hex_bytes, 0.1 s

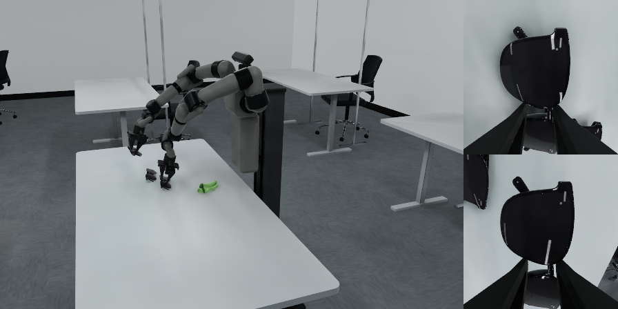R -519 718 2043, -29 95 -12, -85 -31 -42, 29. L -334 815 1860, -26 96 -6, -94 -27 -20, 27. Base. Camera 840, 0 34 94, 100 0 0

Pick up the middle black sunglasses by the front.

7FF8057FE800800800BA47EA8017FF7FF7EE8018CE800800800
